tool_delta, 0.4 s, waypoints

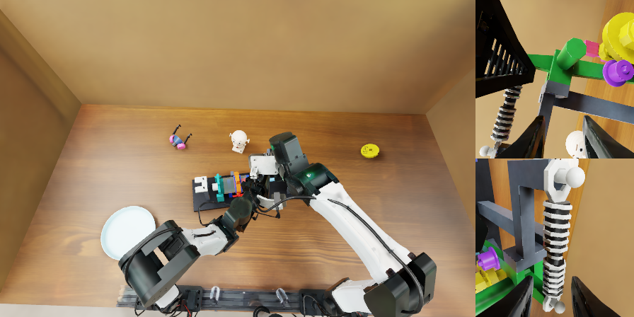R 125 657 380, -5 70 71, -12 -71 70, 32. L 89 708 336, 51 5 86, 24 95 -19, 31. Camera 895, 0 87 49, 100 0 0

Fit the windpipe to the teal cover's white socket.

R502501501500501500501 L506488478503502498499
